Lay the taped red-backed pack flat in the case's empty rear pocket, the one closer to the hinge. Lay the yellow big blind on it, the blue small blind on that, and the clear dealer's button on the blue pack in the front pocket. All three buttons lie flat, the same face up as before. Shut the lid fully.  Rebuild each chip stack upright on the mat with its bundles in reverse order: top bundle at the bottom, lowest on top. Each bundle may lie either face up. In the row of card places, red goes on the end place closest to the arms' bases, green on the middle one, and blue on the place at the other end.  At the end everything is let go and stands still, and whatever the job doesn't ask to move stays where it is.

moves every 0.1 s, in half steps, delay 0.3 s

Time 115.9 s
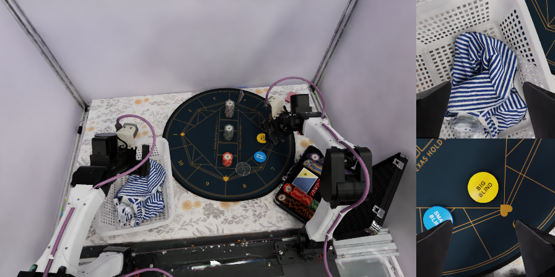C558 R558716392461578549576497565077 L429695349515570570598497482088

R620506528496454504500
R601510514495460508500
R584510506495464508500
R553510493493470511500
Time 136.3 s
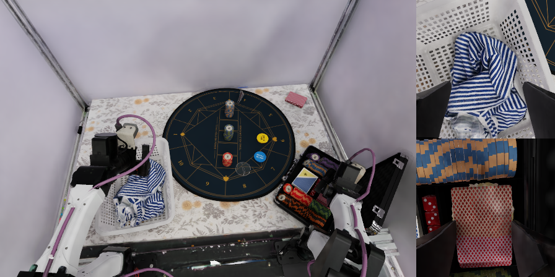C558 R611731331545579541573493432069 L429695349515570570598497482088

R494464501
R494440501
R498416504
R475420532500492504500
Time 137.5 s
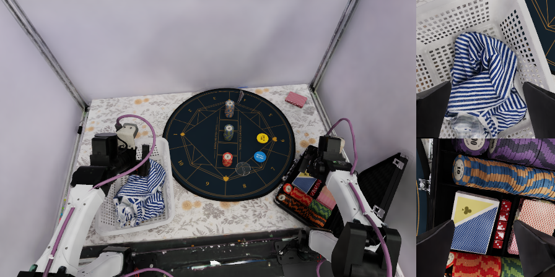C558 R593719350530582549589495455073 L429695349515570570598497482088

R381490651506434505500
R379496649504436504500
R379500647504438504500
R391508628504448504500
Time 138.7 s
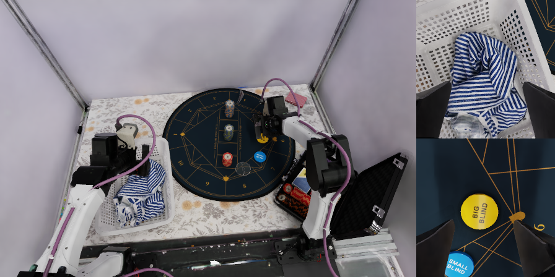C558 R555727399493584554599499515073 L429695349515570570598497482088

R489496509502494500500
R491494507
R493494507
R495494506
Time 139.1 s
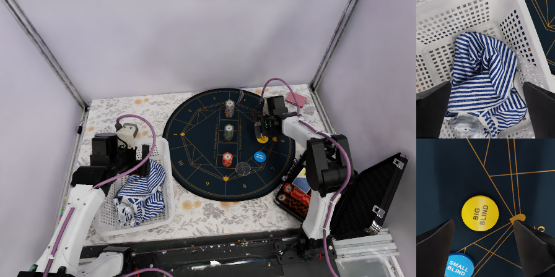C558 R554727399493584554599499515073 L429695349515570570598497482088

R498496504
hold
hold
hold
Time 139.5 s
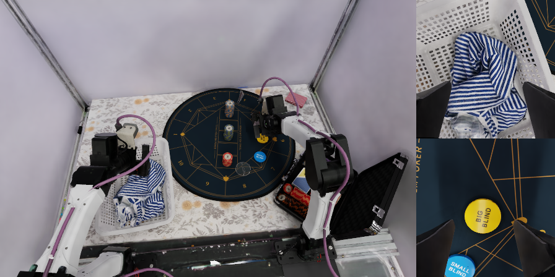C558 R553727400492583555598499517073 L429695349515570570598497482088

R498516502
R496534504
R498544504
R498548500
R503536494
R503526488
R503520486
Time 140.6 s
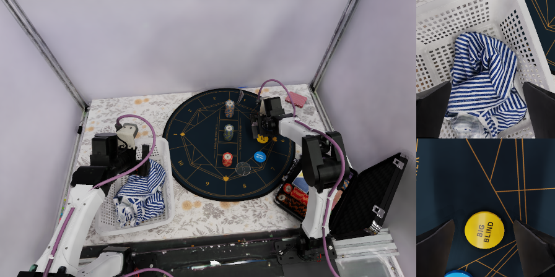C558 R552731403491582557598499518073 L429695349515570570598497482088

R503510490
hold
hold
hold
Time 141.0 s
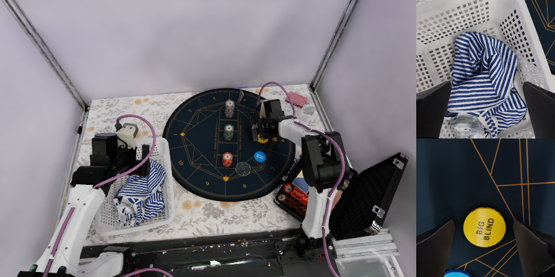C558 R553733401491583555598499518073 L429695349515570570598497482088

R502498500500500502463
R502498500500500502463
R502498500500500502474
R502498500500500502488
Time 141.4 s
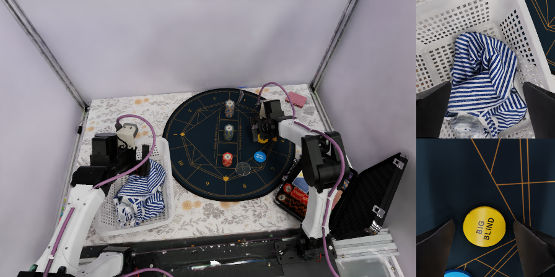C558 R553734401491583555598499518068 L429695349515570570598497482088

R500498500500500502488
R500498500500500502488
R498486500
R500472498
R521452474500508500490
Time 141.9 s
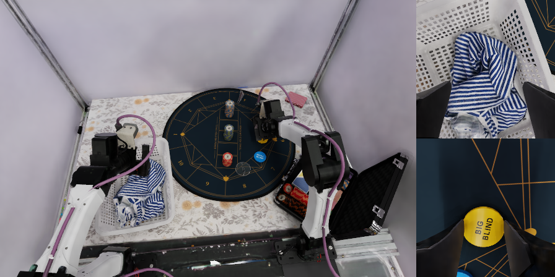C558 R552734401491583555598499518049 L429695349515570570598497482088

R543434452500516500490
R575424413500532500490
R603422391502546500490
R622436377502560500490
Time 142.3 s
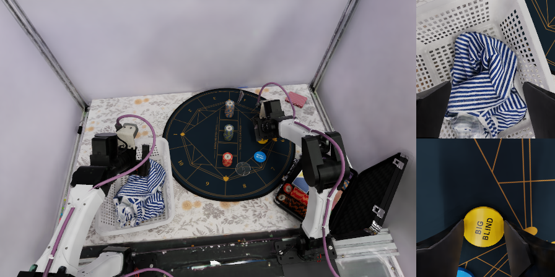C558 R553733399491584554598499518049 L429695349515570570598497482088

R627450373500568498490
R627466369498574498490
R627472367496576498490
R628480363496578498490
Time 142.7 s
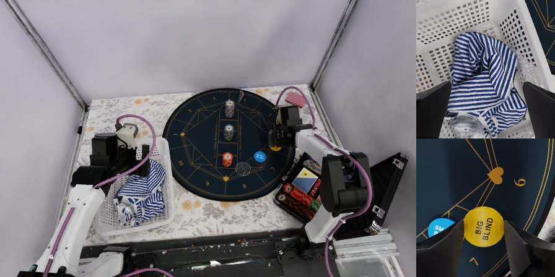C558 R566722383499583556600501499049 L429695349515570570598497482088

R630484362494578497490
R628494358494576497490
R624500353492572497490
R616520356490562497490
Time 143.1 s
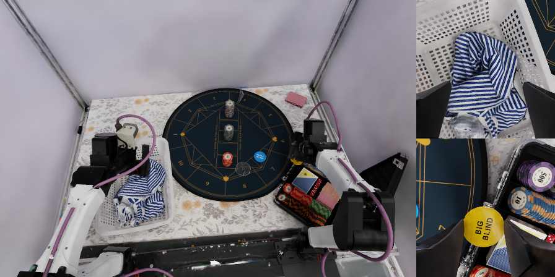C558 R584718363518583553594502465049 L429695349515570570598497482088

R607536364490552497490
R572560402490532497490
R538574441490516499490
R511560485
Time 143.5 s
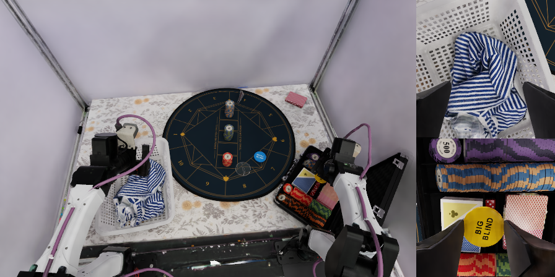C558 R603717342536582544575503434049 L429695349515570570598497482088

R510538505
R513512513505496492490
R513500511505496492490
R509498507503498494490
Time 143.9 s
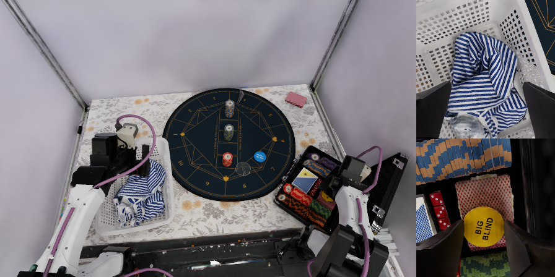C558 R608729330539586534566500425049 L429695349515570570598497482088

R508498503
R506498501
R506500499
R504500498
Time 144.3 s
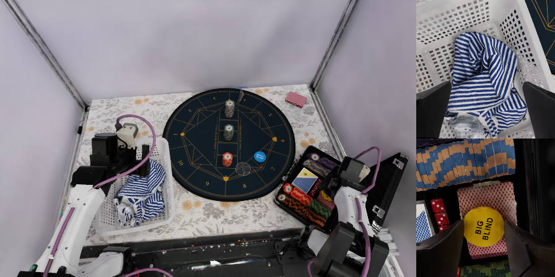C558 R609729332540584537567501426049 L429695349515570570598497482088

R504500498
R504500496
R504500496
R502500498
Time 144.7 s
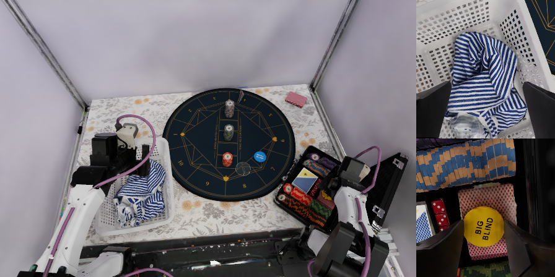C558 R610729332540584537567501426049 L429695349515570570598497482088

R502500498
hold
hold
hold
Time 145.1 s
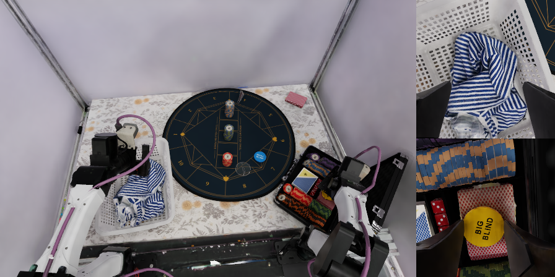C558 R610729332540584537568500426049 L429695349515570570598497482088

R502500498500500500516
R500500500500500500516
R500500500500500500514
hold
R500482500
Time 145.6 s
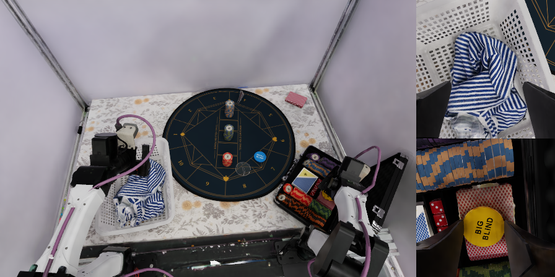C558 R610729332541584537567500426056 L429695349515570570598497482088

R500466500
R500444500
R502420504
R471426527502490498500
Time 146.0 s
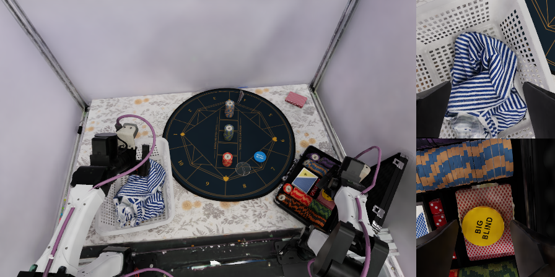C558 R610729331540584536567499426064 L429695349515570570598497482088

R436446544500478500500
R387472568496456502500
R361484583498444504500
R354486595500434504505
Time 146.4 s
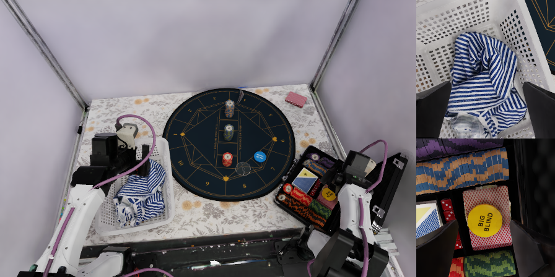C558 R609720334541583539569499428064 L429695349515570570598497482088

R354486603502426502505
R355484613508420503507
R348482622510412503500
R342486624512410505500
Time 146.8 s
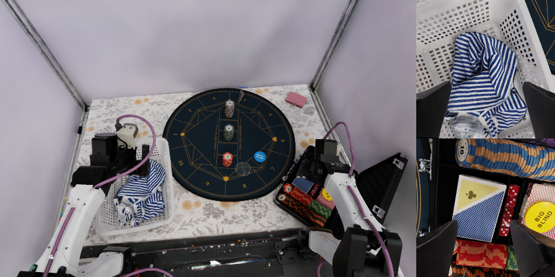C558 R588721346526585546589497455067 L429695349515570570598497482088

R337488625511412507500
R353496613513426507500
R368502598511438507500
R409508568511458507500
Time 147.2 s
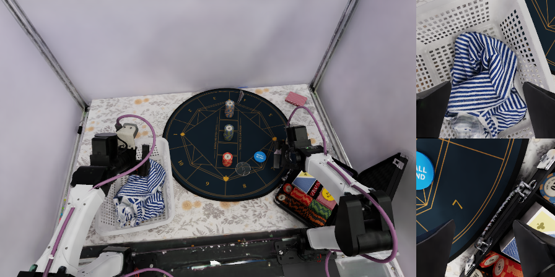C558 R567723362506586550600496495072 L429695349515570570598497482088

R441510545511474507500
R465498527509484507500
R474490520509490507500
R479490510505492507500
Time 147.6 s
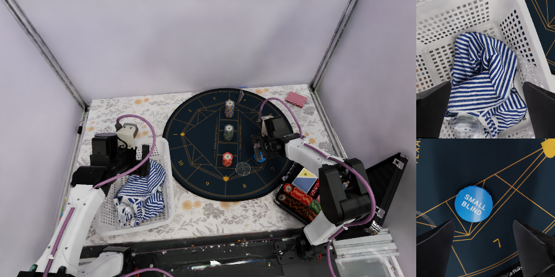C558 R551727374491586550597497522072 L429695349515570570598497482088

R481492508503492506500
R482494504501492506500
R482494502501494506500
R484496502501494506500
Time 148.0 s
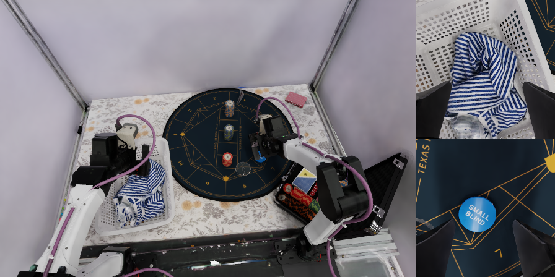C558 R549727376490584553597496525072 L429695349515570570598497482088

R488496503
R492496503
R496498502
hold
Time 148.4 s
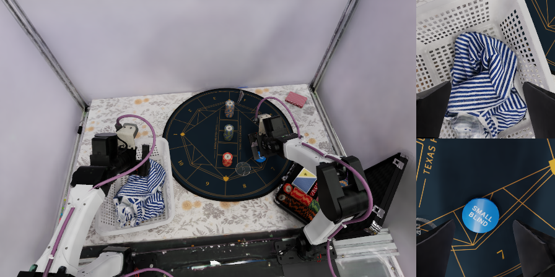C558 R548727377487584553596498527072 L429695349515570570598497482088

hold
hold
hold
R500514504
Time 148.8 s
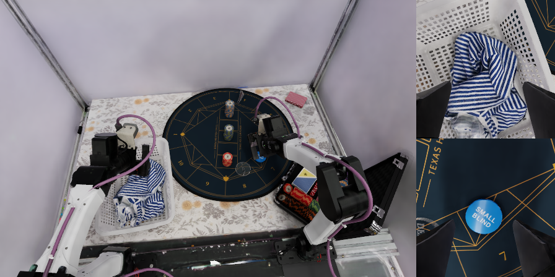C558 R547727377485583553596499528072 L429695349515570570598497482088

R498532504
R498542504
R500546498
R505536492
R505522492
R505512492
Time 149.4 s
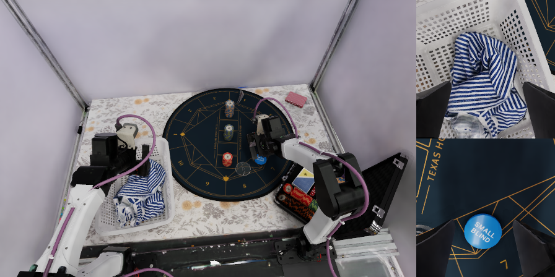C558 R546730378485583554596499528072 L429695349515570570598497482088

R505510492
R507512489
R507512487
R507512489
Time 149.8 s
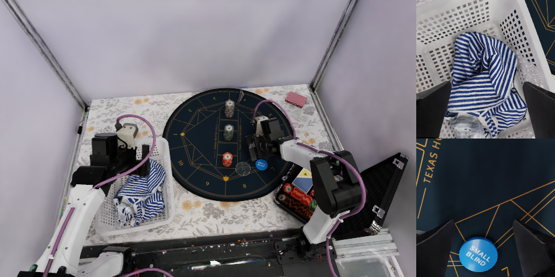C558 R546732379484582554596500528072 L429695349515570570598497482088

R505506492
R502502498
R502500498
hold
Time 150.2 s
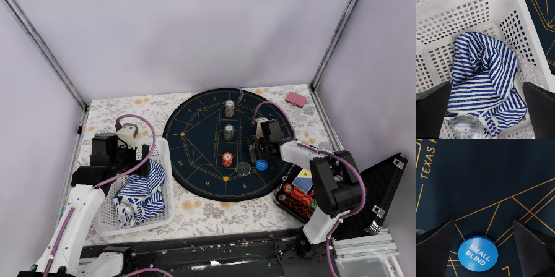C558 R546733378485583553596500528072 L429695349515570570598497482088

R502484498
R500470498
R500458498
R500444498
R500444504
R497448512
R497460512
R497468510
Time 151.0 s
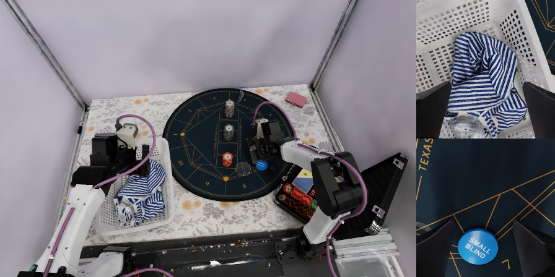C558 R547733376485585551596499528072 L429695349515570570598497482088

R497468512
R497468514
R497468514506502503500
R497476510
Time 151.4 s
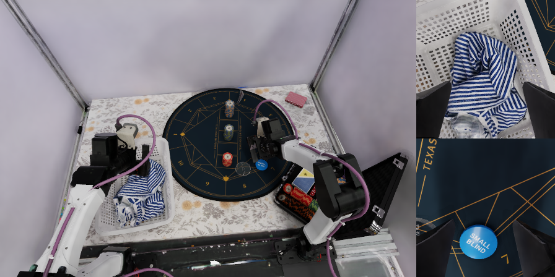C558 R547731375485585551596499528072 L429695349515570570598497482088

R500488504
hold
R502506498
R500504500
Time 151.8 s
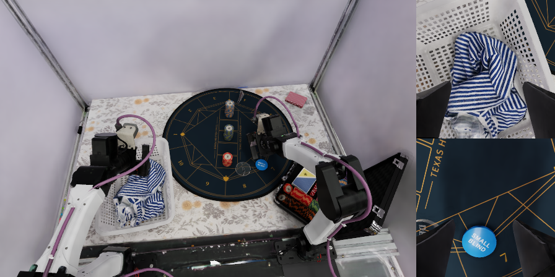C558 R546726377485583553596499528072 L429695349515570570598497482088

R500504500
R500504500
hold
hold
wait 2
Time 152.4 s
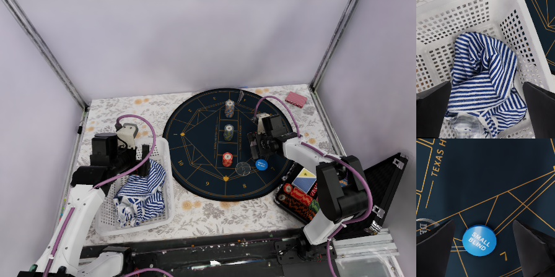C558 R546726377485583553596500528072 L429695349515570570598497482088

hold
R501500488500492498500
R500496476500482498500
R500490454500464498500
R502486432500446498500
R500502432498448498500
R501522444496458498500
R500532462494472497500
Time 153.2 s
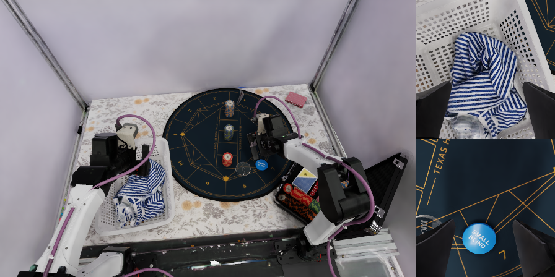C558 R546725376482583553594499534072 L429695349515570570598497482088

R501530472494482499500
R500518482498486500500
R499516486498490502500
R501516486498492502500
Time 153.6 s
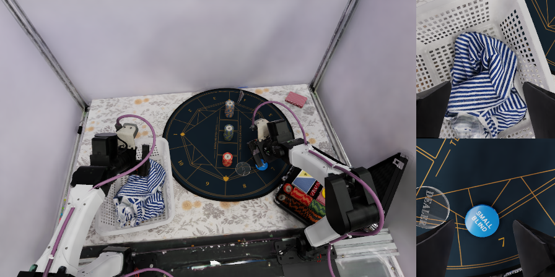C558 R546724370474583550588498548072 L429695349515570570598497482088

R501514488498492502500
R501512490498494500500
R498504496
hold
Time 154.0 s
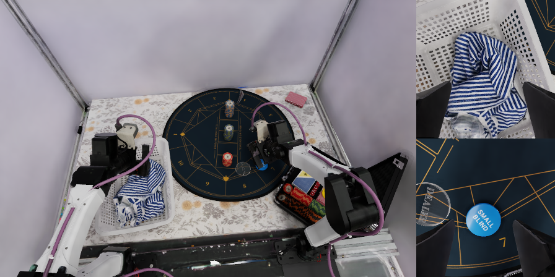C558 R546726369473583548586499551072 L429695349515570570598497482088

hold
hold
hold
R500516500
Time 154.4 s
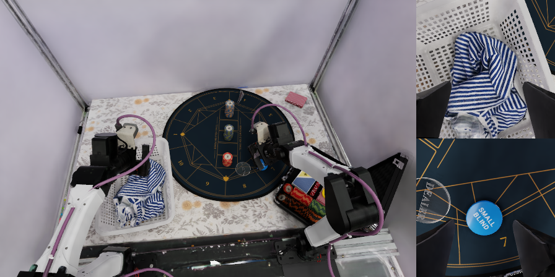C558 R546727368472584547585499552072 L429695349515570570598497482088

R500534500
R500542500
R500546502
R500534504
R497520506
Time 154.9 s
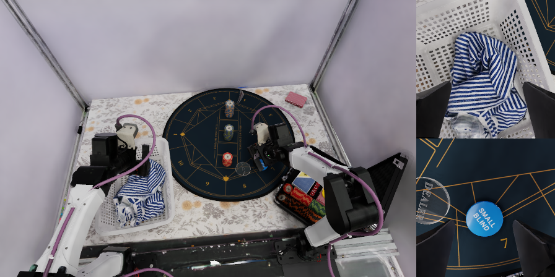C558 R546728368472583548585499553072 L429695349515570570598497482088

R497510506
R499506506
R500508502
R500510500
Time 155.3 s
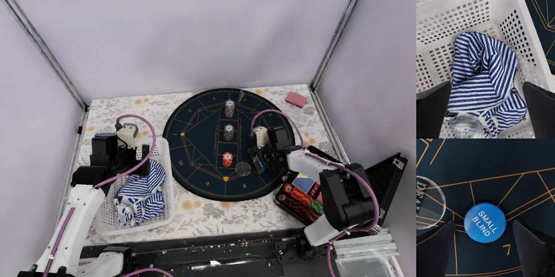C558 R546733367472583548585499553072 L429695349515570570598497482088

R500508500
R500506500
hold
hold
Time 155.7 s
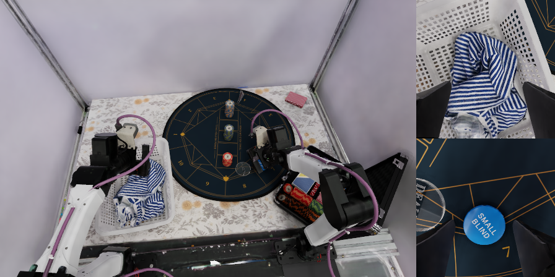C558 R546733368472583548585499553072 L429695349515570570598497482088

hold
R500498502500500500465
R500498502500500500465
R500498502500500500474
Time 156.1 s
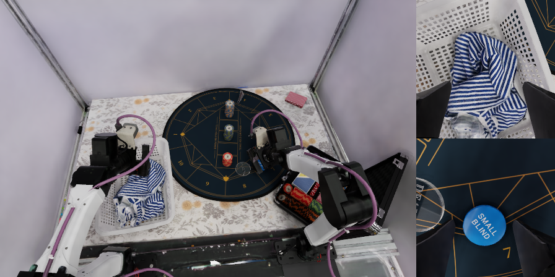C558 R546734367472584547585499553072 L429695349515570570598497482088

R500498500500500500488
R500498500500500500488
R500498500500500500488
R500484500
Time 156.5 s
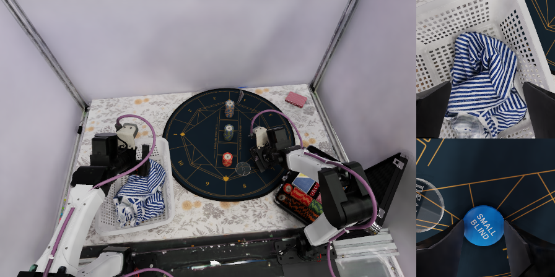C558 R546734368472583547585499553049 L429695349515570570598497482088

R500468500
R527440487500522502490
R553414473502542502490
R591408456504572502490
R618422445502594500490
R631460430494610501490
R633496416486616501490
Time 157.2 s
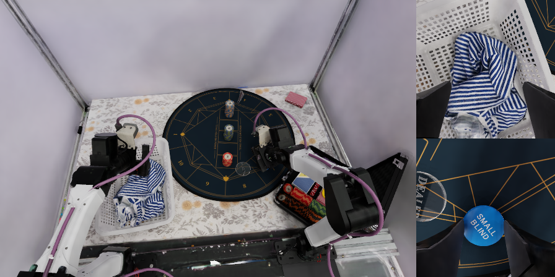C558 R549727366475583550589500546049 L429695349515570570598497482088

R629510414484618502490
R626508418488620501490
R626506420490622501490
R626506418492622499490
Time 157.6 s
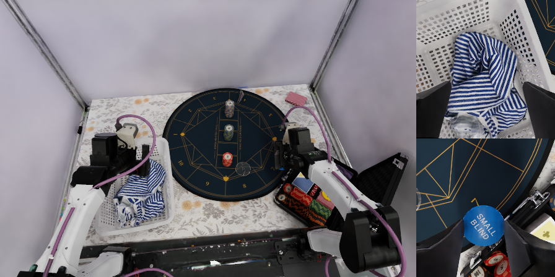C558 R566717359499581558600501501049 L429695349515570570598497482088

R629510412492622499490
R631512408492622497490
R640518401494618497490
R644524397494614495490
